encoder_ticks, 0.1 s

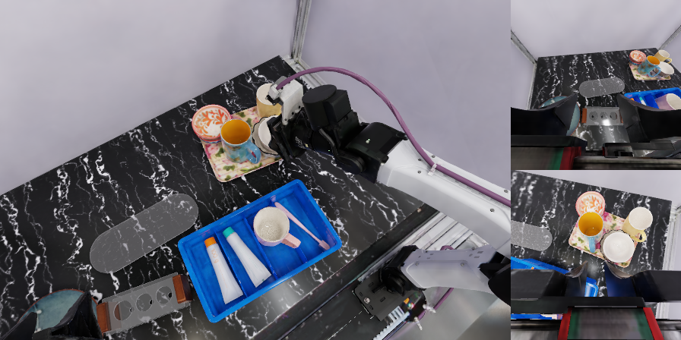R joints 9 82 65 -19 -3 -1, 404 -229 203, 79 19 -58, 22 -98 -1, 34. L joints 2 48 45 -10 17 -3, 312 268 280, 94 -26 -22, -24 -96 12, 85. Camera 153 2 757, 35 -24 -91, -56 -83 0
2153,2978,2789,1827,2012,2032,34,2065,2590,2556,1929,2242,2013,85

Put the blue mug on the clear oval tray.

2189,3057,2862,1843,2053,2055,34,2065,2590,2556,1929,2242,2013,85
